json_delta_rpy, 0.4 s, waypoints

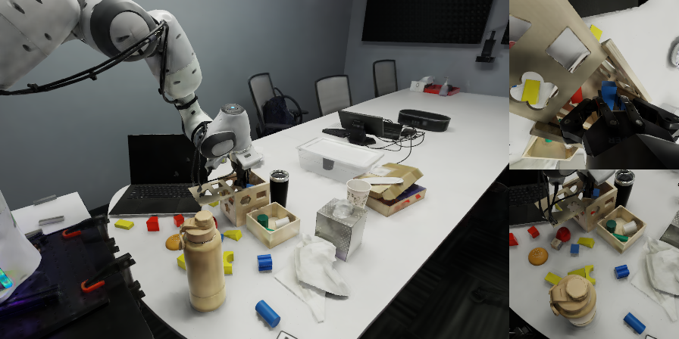R 692 82 94, 25 18 -95, 78 54 31, 32. Camera 124 -655 630, 57 69 -44, 76 -64 -1

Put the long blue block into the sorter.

{"arm": {"position": {"x": 8.0, "y": 0.9, "z": -40.8}, "rotation": {"roll": -0.1, "pitch": -0.7, "yaw": 0.5}, "grip": 0.00}}
